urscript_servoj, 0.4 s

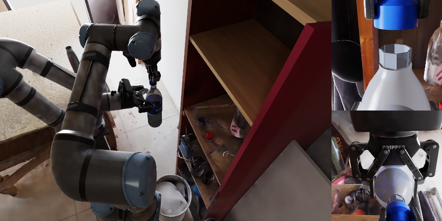R joints -29 -83 -83 -104 90 -117, 321 67 514, 0 0 -100, 3 100 0, 31. L joints -113 -66 -158 28 110 -6, 332 65 405, 96 -3 -27, -3 -100 0, 75. Camera 113 -574 1194, 23 56 -80, 92 -39 0
servoj([-0.4984, -1.4552, -1.4422, -1.8170, 1.5729, -2.0378]) # right
rq_move(166) # right
servoj([-1.9701, -1.1481, -2.7632, 0.4826, 1.9242, -0.1090]) # left
rq_move(37) # left

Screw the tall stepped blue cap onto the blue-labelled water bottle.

servoj([-0.5008, -1.4483, -1.4798, -1.7877, 1.5726, -2.0405]) # right
rq_move(254) # right
rq_move(152) # left
